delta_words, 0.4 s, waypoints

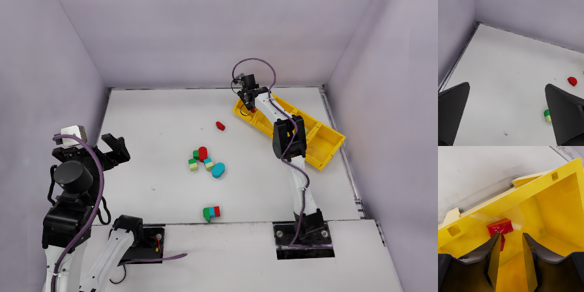R 167 899 785, 6 74 67, 82 -42 38, 25. L -325 580 354, -18 13 98, 96 -18 20, 95. Camera 947, 0 86 51, 100 0 0

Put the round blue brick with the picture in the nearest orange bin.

R left 22 up 57 near 65 tipnear 6 ccw 4 tipleft 2 open 53 L right 0
